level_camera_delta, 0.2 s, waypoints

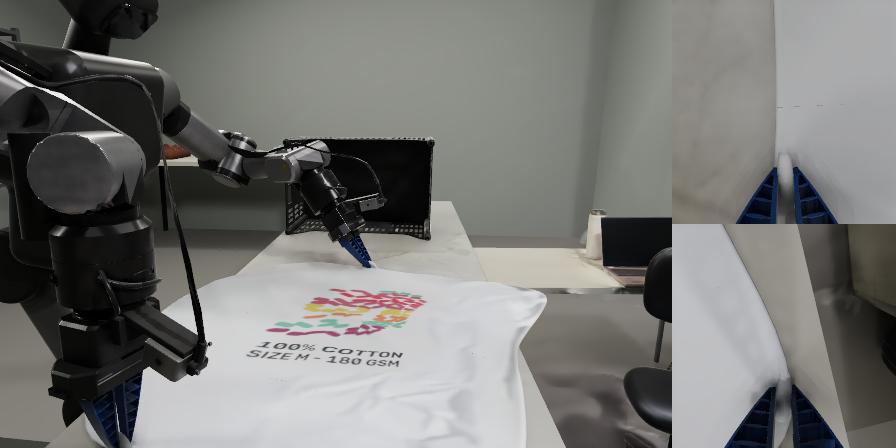R -224 321 448, 0 100 0, -40 0 -91, 10. L 70 322 1071, 56 79 -26, -41 -1 -91, 10. Camera 337, 0 21 98, 100 0 0

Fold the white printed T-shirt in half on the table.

R499500497500500500491 L501500503501499500490
